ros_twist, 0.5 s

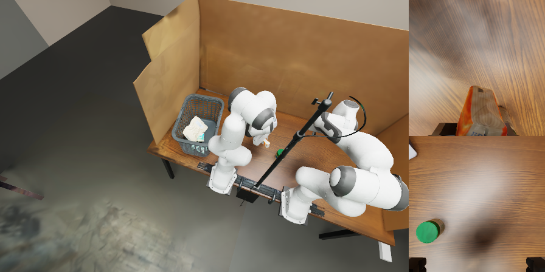R 331 -250 343, 0 -3 -100, 2 -100 3, 78. L 297 51 155, -14 -37 -92, 92 -40 3, 23. Camera -515 193 1300, 50 20 -84, 37 -93 0

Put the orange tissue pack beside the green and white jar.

right_twist: {linear: {x: 0.000, y: 0.000, z: 0.000}, angular: {x: 0.00, y: 0.00, z: 0.00}}
right_gripper: {position: 0.078}
left_twist: {linear: {x: -0.018, y: -0.050, z: -0.095}, angular: {x: 0.00, y: 0.00, z: -0.01}}
left_gripper: {position: 0.020}
